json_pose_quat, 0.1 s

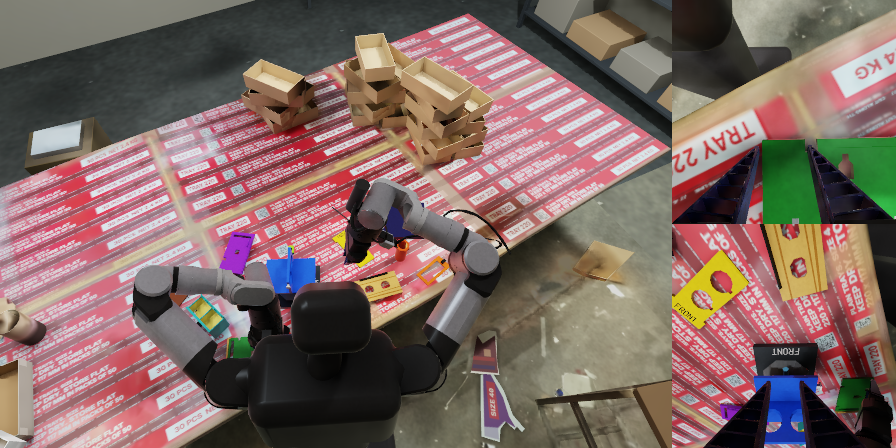R 352 -76 194, 1 21 -98, -100 4 0, 30. L 126 164 23, -50 1 -87, 0 100 1, 48. Camera -200 -37 1220, 55 -1 -83, -6 -100 -3
{"right": {"position": [0.352, -0.076, 0.194], "rotation": [0.076, -0.689, 0.717, 0.075], "gripper": 0.030}, "left": {"position": [0.126, 0.164, 0.023], "rotation": [0.256, 0.004, -0.967, -0.004], "gripper": 0.048}}

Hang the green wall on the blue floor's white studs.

{"left": {"position": [0.124, 0.163, 0.018], "rotation": [0.255, 0.004, -0.967, -0.004], "gripper": 0.049}}
